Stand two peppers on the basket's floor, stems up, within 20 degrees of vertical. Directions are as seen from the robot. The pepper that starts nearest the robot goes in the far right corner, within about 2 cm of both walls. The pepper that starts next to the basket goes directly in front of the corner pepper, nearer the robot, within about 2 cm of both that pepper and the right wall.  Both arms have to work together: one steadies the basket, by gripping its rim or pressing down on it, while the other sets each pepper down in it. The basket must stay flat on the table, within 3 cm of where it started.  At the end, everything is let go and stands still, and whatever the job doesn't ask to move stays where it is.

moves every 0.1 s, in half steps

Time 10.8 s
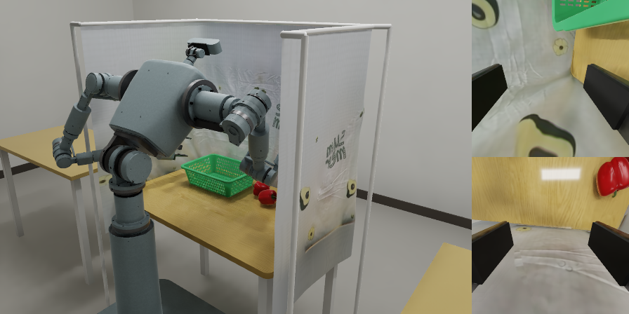C520 R576662627496600493563508577088e529652615 L437677775564532570479595476087e310658680

L508488493496496495465
L514476488491494492465
L524470485485490486482e516512521
L528468481483488480495e526516517
L531470478483488480500
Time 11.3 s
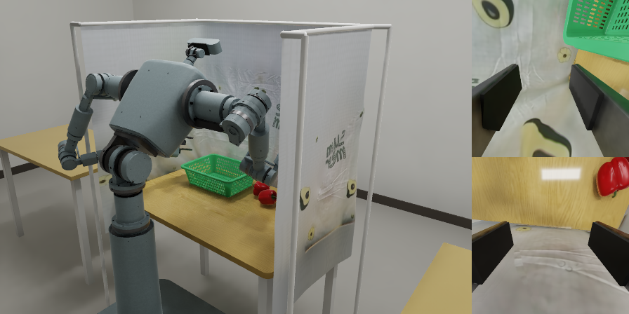C520 R576662627496600493563508577088e529652615 L442671771561534572493592462054e316662680

L528474481483486483500
L531474478481488482500e547524491
L531474478483488480500e544520493
L525478483487490485500
L519484486488492489500
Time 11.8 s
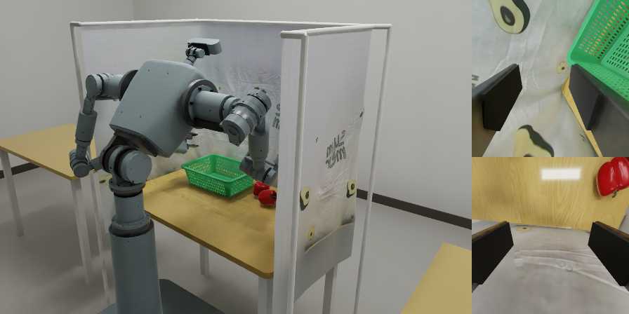C520 R576662627496600493563508577088e529652615 L449665766558536573512585448053e329668674

L509490492470480462500
L503496497449470435500
L496504498444466432500e538498430
L496502498445466434500e537496439
L499502498447468432500
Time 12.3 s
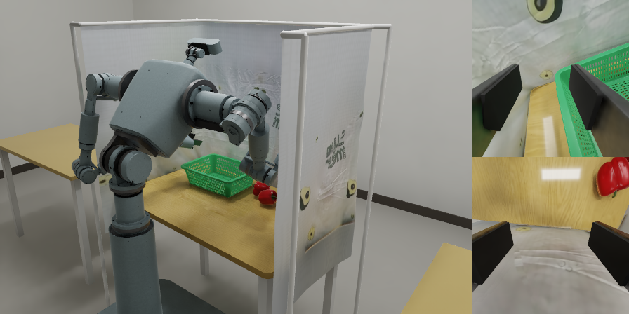C520 R576662627496600493563508577088e529652615 L451663765559535573567529432053e341668659

L497504500445466431500
L496504498469480464500e520494472
L497502500495496497500e494502505
L497500500
hold
